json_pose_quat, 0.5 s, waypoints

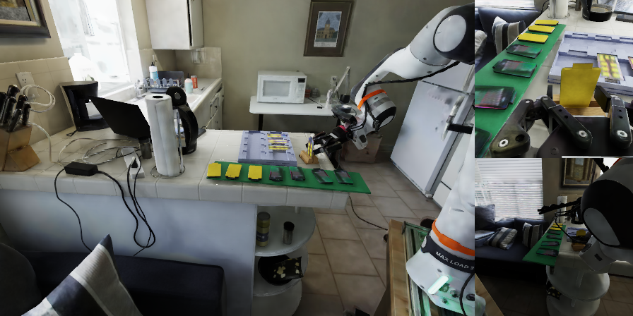R 469 -207 56, 66 62 -43, 68 -74 -2, 66. Camera 225 698 460, 50 -74 -45, -83 -56 1
{"arm": {"position": [0.469, -0.207, 0.056], "rotation": [0.202, -0.788, -0.302, -0.497], "gripper": 0.066}}

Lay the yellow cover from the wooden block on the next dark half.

{"arm": {"position": [0.472, -0.217, 0.054], "rotation": [0.198, -0.786, -0.302, -0.502]}}
